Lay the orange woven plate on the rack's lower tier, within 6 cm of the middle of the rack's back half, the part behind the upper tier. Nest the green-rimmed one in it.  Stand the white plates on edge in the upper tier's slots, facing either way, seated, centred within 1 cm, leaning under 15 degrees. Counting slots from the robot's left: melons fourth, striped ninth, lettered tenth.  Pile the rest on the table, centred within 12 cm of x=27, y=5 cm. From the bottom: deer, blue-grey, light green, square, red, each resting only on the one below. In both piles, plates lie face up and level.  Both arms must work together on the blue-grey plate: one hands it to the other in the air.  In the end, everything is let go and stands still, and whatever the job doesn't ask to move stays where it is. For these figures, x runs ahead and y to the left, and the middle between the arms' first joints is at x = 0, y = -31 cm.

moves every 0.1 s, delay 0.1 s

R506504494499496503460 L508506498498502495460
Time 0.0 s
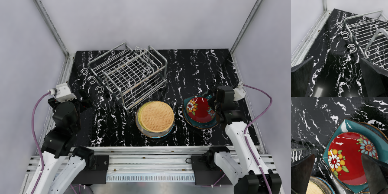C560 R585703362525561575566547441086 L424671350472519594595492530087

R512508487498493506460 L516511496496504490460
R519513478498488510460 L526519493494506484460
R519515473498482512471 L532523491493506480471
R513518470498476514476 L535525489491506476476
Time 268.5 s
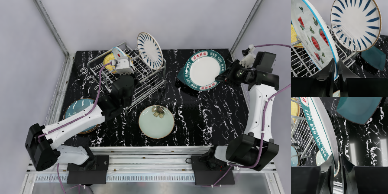C560 R586673374468562571583554489007 L489662377511512599596473493006

R501495504503500499493 L501505501498499503514
R501495504503500499493 L500507502498499504511
R501495504503500499493 L500508502498499504510
R501495504503500499493 L499514501496499505500
R501495503503500499493 L498518494494499507500
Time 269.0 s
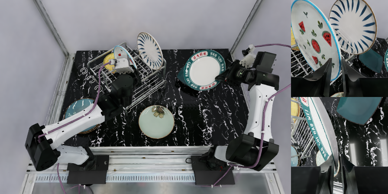C560 R586672374469562572583554490007 L490659378512508599595470491017

R501497502 L498519488494499507500
R501498501 L496518481494499507500
L494518475494499507500
L490519472493498508500
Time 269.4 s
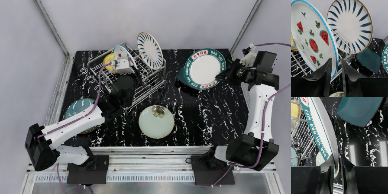C560 R586672375469561573584554490007 L491658375513507599595469490017

L488525472492497509500
L488533480490497511500
L489538483490496512500
L490540485490496513500
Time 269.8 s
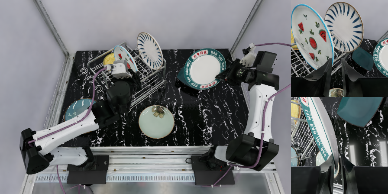C560 R586672375469561573584554490007 L490653368514504599594467488017

L491539484490497512500
L492536485491498511500
L490534487491497511500
L490534487491497511500
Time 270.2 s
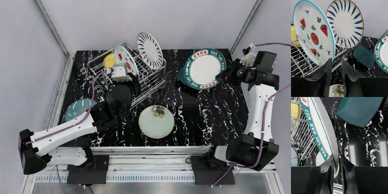C560 R586672375469561573584554491007 L490653364514505599594467489017

L492535487491497511500
L492534488492497511500
L492534491492497511500
L491534494492497511500
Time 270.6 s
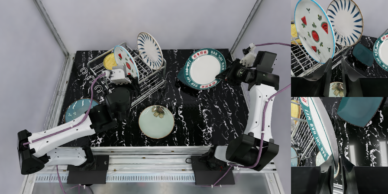C560 R586672375469561573584554491007 L490653362514506599594467489017

L492535496492497512500
L493535497492498512500
L493534497492498512500
L493534497492498512500
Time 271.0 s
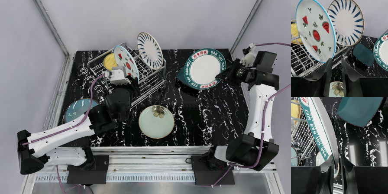C560 R586672375469561573584554491007 L489653361513506599594467490017

L493534497492498512500
L494534497492498511500
L494533497493498511500
L494533497493498511500
L494533497493498511500
L494533497493498511500
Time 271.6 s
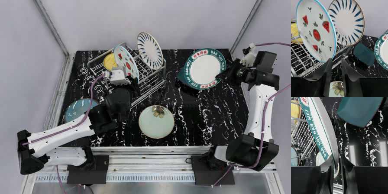C560 R586671375469561573584554491007 L489654361513506599594467490017

L494532497493498511500
L494530497493498510500
L495525497494499509500
L495525497494499509500
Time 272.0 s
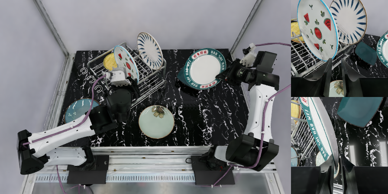C560 R586671375469561573584554491007 L489656361512508599595469491017

L495525497494499509500
L495525497494499509500
L495525497494499509500
L495525497494499509500
L495525497494499509500
L496523497494499509500
L496517497495499508500
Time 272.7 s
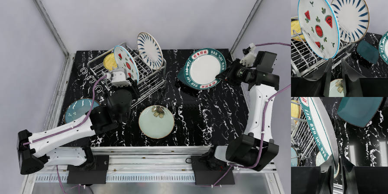C560 R586671375469561573584554491007 L488658361511510599595471492017

L497512498497499506500
L498509499498499505500
L498507500498500504500
L498507500498500504500
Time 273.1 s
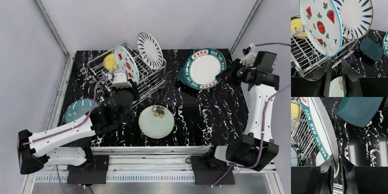C560 R586671375469561573584554491007 L488660361511512599596473493017

R493491509504500496493 L503514494497502509500
R486483518507500492493 L507521488497504514500
R481474527511501488493 L510528482497506519500
R481466532513503485493 L510533481497507522500
R489467534513507485493 L508532484497506523500
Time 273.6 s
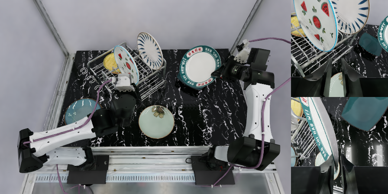C560 R578666379468558575588548500007 L492664356516514598597480487017

R492468536513509485493 L507532484497506524500
R493472539513510485493 L507531484498506525500
R493475539512511485493 L506533483498506525500
R491474539514511484493 L506533483498506526500
